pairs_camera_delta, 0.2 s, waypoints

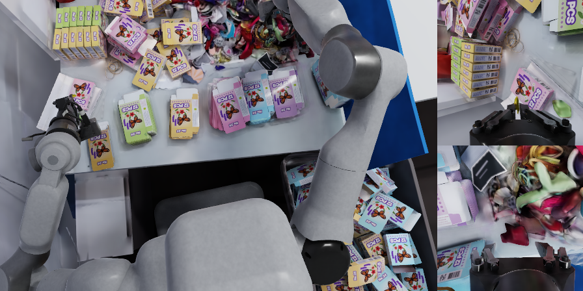R 267 -321 1158, 34 15 93, -4 -98 18, 69. L -431 -142 1102, -22 -54 81, 21 79 58, 7. Camera 1145, 0 -18 -98

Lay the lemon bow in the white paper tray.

R: position x=+3 y=-1 z=+9 rotation rx=+0.3 ry=-0.2 rz=-0.1 grip=+1 | L: position x=-3 y=+3 z=+8 rotation rx=-0.1 ry=+0.0 rz=-0.2 grip=-7
